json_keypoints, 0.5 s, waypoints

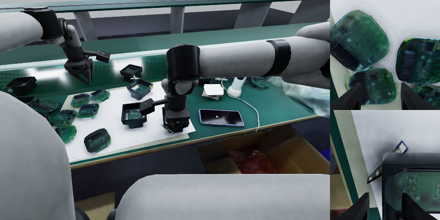R 353 30 50, -1 -1 -100, 100 8 -1, 28. L 523 373 119, 0 0 -100, -98 -18 0, 34. Base. Camera 63 62 418, 70 1 -72, 0 -100 -1
{"right": {"points": [354.3, 30.8, 170.5, 329.1, 28.0, 50.7, 377.0, 32.0, 50.2]}, "left": {"points": [523.1, 373.0, 238.7, 496.4, 368.0, 118.7, 549.1, 377.9, 118.6]}, "base": [0.0, 0.0, 0.000]}

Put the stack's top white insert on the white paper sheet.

{"right": {"points": [355.0, 36.2, 224.3, 333.8, 34.3, 103.8, 381.8, 39.1, 104.9]}, "left": {"points": [523.1, 373.0, 238.7, 496.1, 367.9, 118.8, 549.4, 378.0, 118.6]}, "base": [-0.1, 0.1, 0.000]}
